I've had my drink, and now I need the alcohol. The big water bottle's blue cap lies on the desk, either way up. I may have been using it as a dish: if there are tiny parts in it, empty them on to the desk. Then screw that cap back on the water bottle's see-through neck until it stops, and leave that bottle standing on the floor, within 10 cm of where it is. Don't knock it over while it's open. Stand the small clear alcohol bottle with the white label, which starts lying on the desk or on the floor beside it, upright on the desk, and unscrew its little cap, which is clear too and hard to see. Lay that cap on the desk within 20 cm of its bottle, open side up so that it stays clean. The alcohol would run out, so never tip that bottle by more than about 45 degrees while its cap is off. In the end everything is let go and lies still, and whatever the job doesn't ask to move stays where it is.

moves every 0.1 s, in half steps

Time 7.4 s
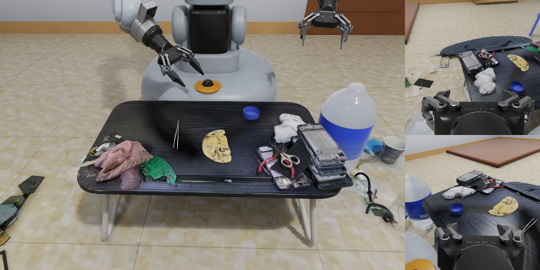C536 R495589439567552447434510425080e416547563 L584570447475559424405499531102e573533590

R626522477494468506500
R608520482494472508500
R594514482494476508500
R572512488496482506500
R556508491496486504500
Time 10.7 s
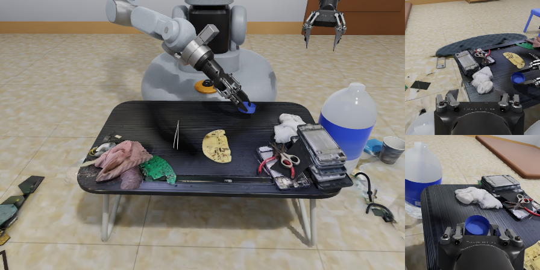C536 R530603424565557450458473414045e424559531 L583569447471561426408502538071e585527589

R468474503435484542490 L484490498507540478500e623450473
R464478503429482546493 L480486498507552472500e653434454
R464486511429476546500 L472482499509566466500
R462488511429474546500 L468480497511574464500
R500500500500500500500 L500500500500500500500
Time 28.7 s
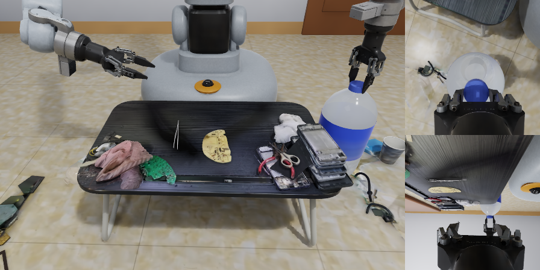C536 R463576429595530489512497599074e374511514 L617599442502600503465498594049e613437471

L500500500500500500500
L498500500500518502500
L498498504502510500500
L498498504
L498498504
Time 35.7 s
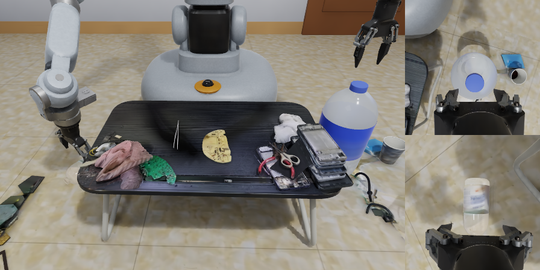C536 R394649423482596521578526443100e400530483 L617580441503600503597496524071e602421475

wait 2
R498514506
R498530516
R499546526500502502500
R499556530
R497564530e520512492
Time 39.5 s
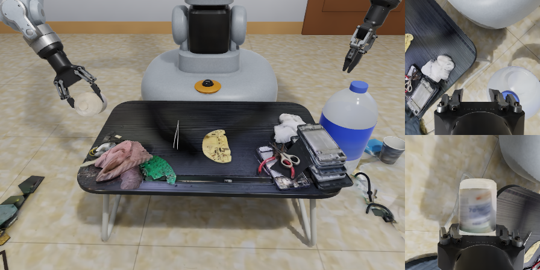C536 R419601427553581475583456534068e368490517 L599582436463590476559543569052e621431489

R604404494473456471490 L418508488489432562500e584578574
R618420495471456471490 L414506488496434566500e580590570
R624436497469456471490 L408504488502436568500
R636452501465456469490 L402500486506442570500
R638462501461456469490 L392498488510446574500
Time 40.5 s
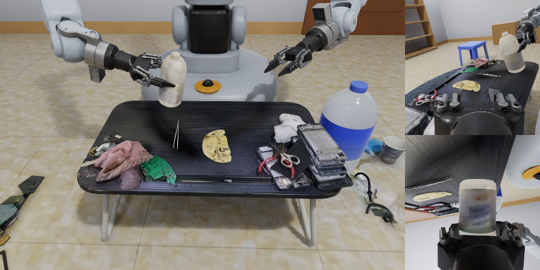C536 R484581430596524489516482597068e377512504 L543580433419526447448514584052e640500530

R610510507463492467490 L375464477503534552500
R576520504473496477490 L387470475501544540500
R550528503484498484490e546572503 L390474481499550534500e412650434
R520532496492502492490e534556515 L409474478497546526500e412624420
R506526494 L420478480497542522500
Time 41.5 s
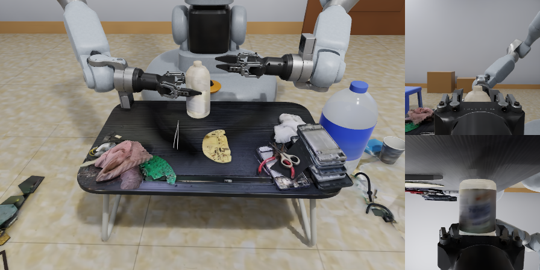C536 R498589431599506489511498599068e389531503 L506571431400491500500500600052e613544510

hold
hold
hold
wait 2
R500504498
R500508500
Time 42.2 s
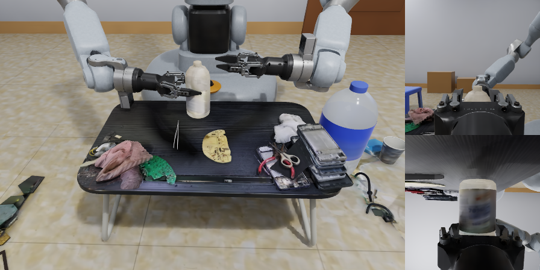C536 R498589430599506489511498599068e389531503 L507571430400491500500500600052e613544509

R500512500
R500514502e512520516
R500500500
R500500500500500500490
hold
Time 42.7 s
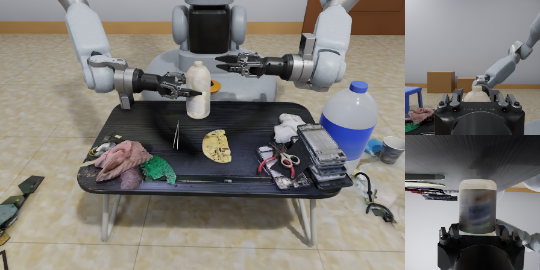C536 R498589430599506489511498599068e391533505 L507571430400491500500500600052e613544509

hold
hold
Re498494492
L488502502
Re502504502 L476502503
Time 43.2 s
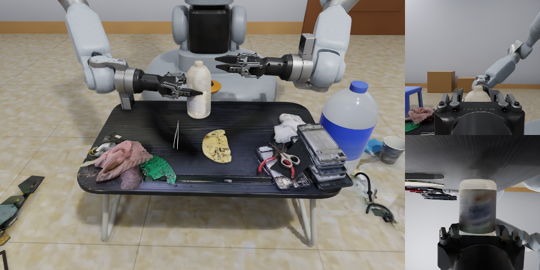C536 R499589431599506490510499599068e391533504 L506571430400491500500500600052e613544509

Re502506506 L462502505
L456500505
L456498505498502502500
L458498505
L466498503
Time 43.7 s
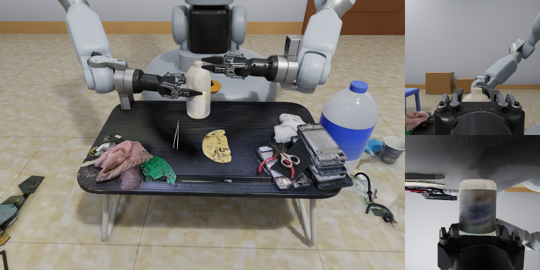C536 R498589430599506489511499599068e391533505 L496572431400490501501501600052e609547508

L474500503
L482498500500500500460
L488498500500500500460
L494498500500500500467
L496498500500500500486
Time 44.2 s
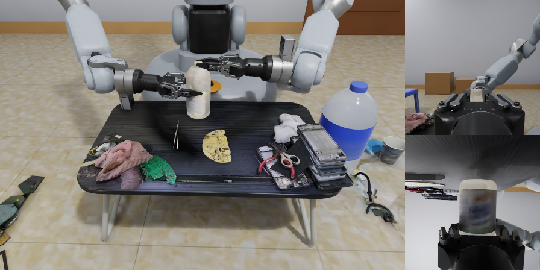C536 R498589430599506489511499599068e391533505 L493572431400490501501501600023e608548508

L496500500500500500488
L496500500500500500488
L496498500500500500488
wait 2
R502500500500504500490 L498498500500494500490
R502500500500510500490 L498498500500488500490
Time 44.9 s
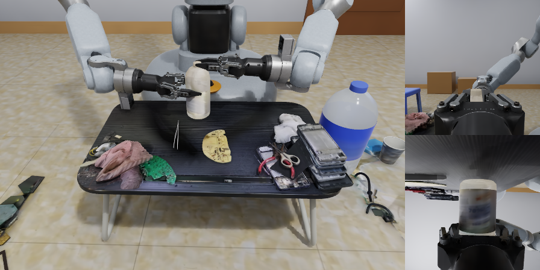C536 R498589430599506487513499599068e391534506 L493572431400491498498501600023e608547510

R502500502500516500490 L502500502500482500490
R502500504500520500490e493510552 L502500504500478500490
R502500504500524500490e495512564 L502500506502472500490
R502500504502528498490 L502500506502468500490
R502500506502530498490 L502500508500468500490
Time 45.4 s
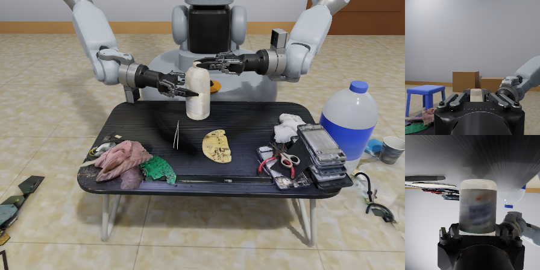C536 R498589428594506465535500594068e389535517 L493572430404491473473501596023e611547523

R502500508502530498490 L502500508500468500490
R502500508502530498490 L502500508500466500490e484506580
R500500508502530498490e509512564 L500500508500466502490e474508585
R500500506502530500490e513516564 L502500506502466502490
R502500506504530498490 L502498506502468500490
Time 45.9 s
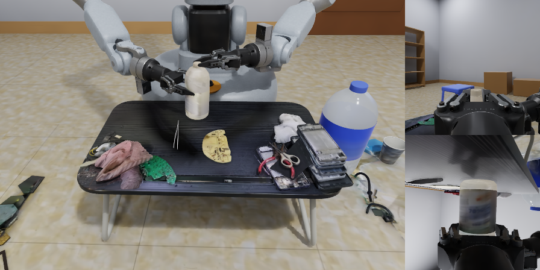C536 R497589428580506441559500581068e389536530 L493571429417491445445502583023e607548541

R502500506502526498490 L502498506502472500490
R502500504502522498490 L502498506500474502490
R502500504502518498490 L502496504500480502490
R502500504502514498490 L502498504500484500490
R502500504502508500490 L500498502500492500490
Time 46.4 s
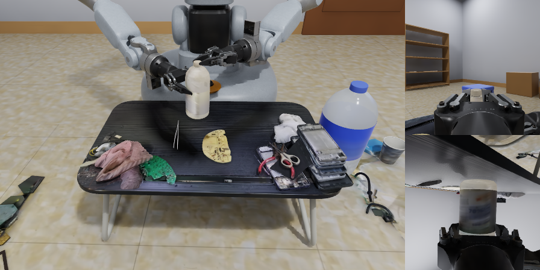C536 R497589428569506428572499569068e392538537 L494571430429490431430501572023e600549551

R504500502
R504500502
hold
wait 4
L504492506
L508482510
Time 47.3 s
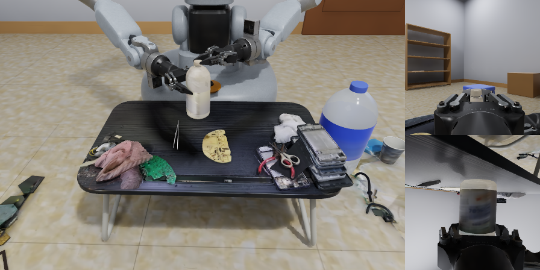C536 R497589428569506428572499569068e392538537 L494570430429490430430501571023e601548552

L518476518498502496490
R496500498 L527478525498502494490
R496500498 L537490529490502480490
L541498531483504468490
L538512521475508453490
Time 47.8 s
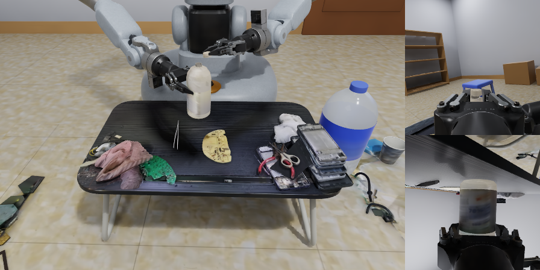C536 R498589429569506428572499569068e392538537 L501568437425497434435520573023e610540556

L532520511467510441490
R498500498500500500535e494496490 L528524501458510435490e530474495
R498500498500500500535e494496488 L524526497454512431490e522480493
R500498498498500500528 L522528491452512431490
R500496496498500498510 L522526489450514431490
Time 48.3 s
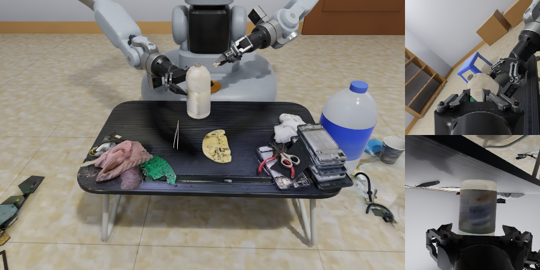C536 R497589429569506428572499569100e392538537 L507576439423521439474577559023e618533553

R498498498 L520524492446516433490
R498498500 L518522492444518433490
R492498508 L516526494445518437490
R486498514 L516524494445520439490e514490484
R477500529 L516528498443522439490
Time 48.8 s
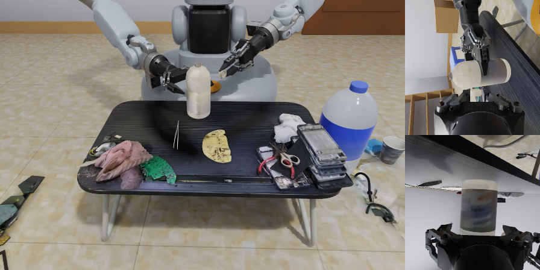C536 R495589430569505428572499569101e390536537 L511583437430534437535593512023e623529548

R467498539 L518530496441522439490
R455494549 L514534500443524443490
R449488555 L512536500443528445490
R449484557 L510538502441530445490
R451480557 L510540500439532447490
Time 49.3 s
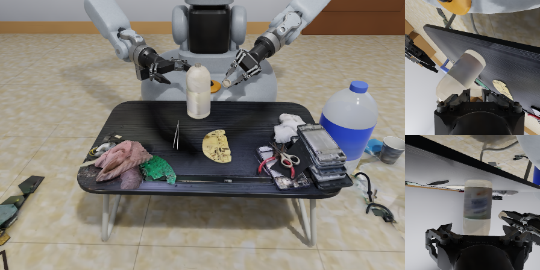C536 R484586442569505428572499569101e382525542 L514591437433534434571553454023e626528543

R457474549 L506544504443534451490
R463472543e477446529 L508548502445532451490
R479480528e489468528 L508550502455528461490
R488488518 L506550502465522471490
R496494508 L504548500480514482490
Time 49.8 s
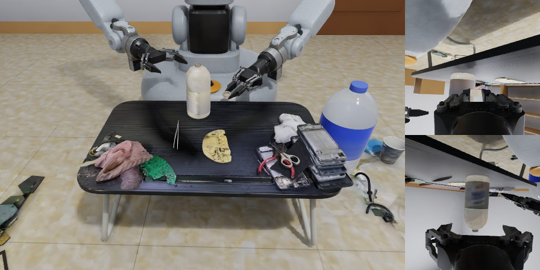C536 R478581449569506428572499569101e378516547 L515602438428531438566503425023e626530537

R498496504 L504544500490508490490
Re506504518 L504536500496504496490
Re509506524 L502530500e500506480
L500516500e504500480
L502506500
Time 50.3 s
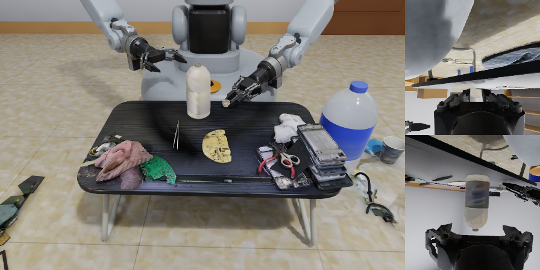C536 R478581449569506428572499569101e379516549 L515608438428531439564499424023e624532535

hold
hold
hold
hold
L500506500
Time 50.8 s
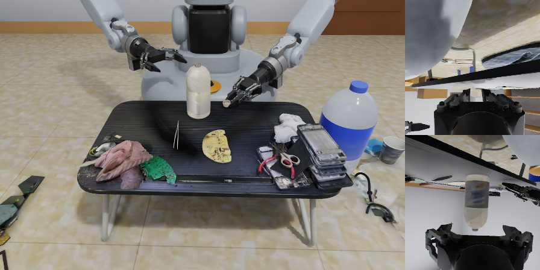C536 R478581449569505428572499569101e379516549 L515608438428531439564499424023e625532534

L500510500
L498508500
L498508500e504498484
L498508500e506496480
L500508502
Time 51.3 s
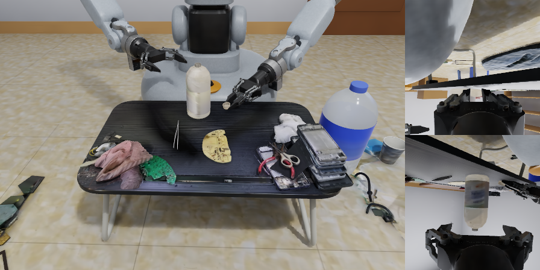C536 R478581449569505428572499569101e379516549 L515610438427531439564499423023e625533532

L500508502
L500510500
L500514500
L500518502e502500484
L502518504e506496482
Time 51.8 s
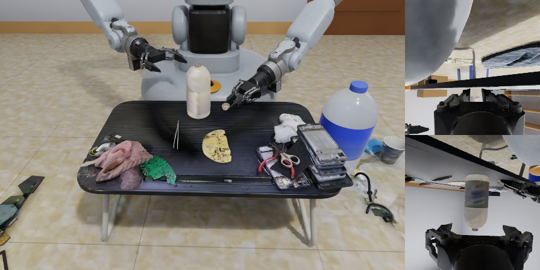C536 R478581449569505428572499569101e379516549 L515611437427529438564499424023e624533531

L500500500500500500490
L500500500
hold
hold
hold
L500502502500500500528
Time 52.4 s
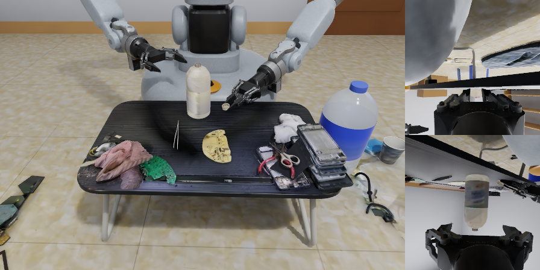C536 R478581449569505428572499569101e379516549 L515611437427529438565499424025e625533529

L500502502500500500528
L502500504500500500522
L506498506500500500507
L514492514
L522484519e524468495
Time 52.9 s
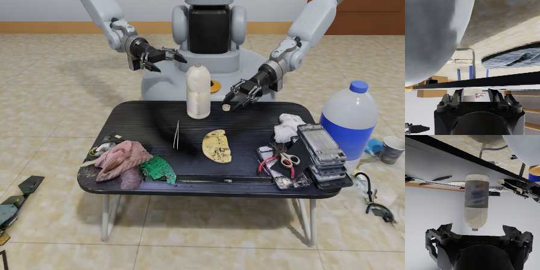C536 R478581449569505428572499569101e379516549 L517610439427530438565499424049e627530530

L531468527e534450497
L535456533
L537438537
L539428537
L533424533
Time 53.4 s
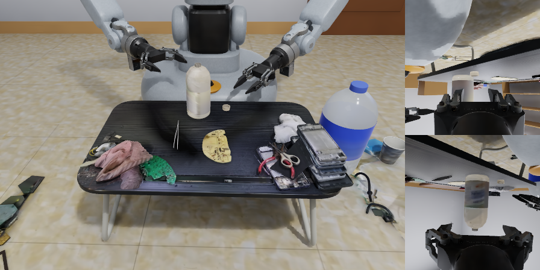C536 R478581449569505428572499569101e379516549 L527598447428530438565499424049e636513530

L527428529
L517442522
L512456518
L504474510
L500488502
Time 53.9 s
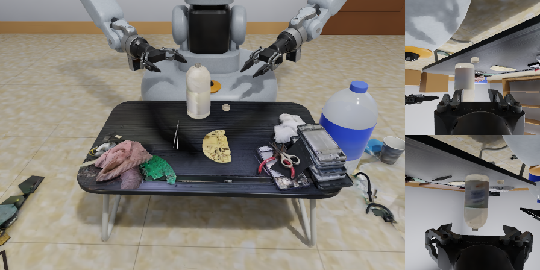C536 R478581449569505428572499569101e379516549 L531588451427530438565499424049e641500528

L498494498
L498496498
L498496500
L498496500
L498496500
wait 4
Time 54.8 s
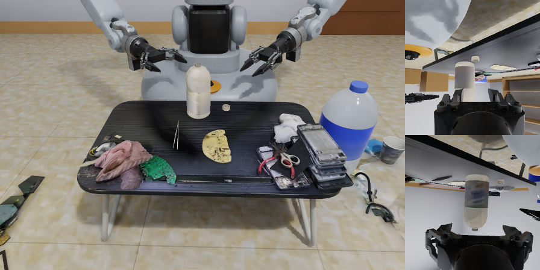C536 R478581449569505428572499569101e379516549 L531588451427529438565499424049e641500528

hold
hold
hold
hold
hold
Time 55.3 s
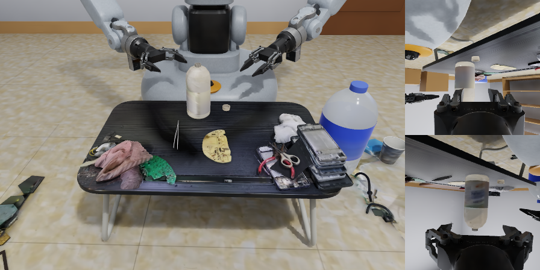C536 R478581449569505428572499569101e379516549 L531587451427529438565499424049e641500528

hold
hold
hold
hold
hold
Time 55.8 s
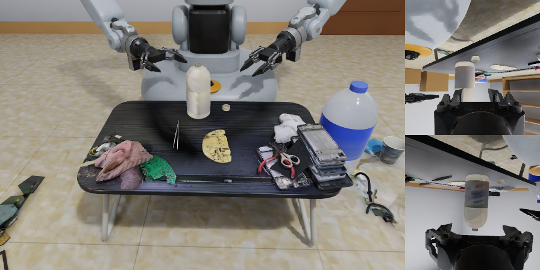C536 R478581449569505428572499569101e379516549 L531587451427529438565499424049e641500528

done
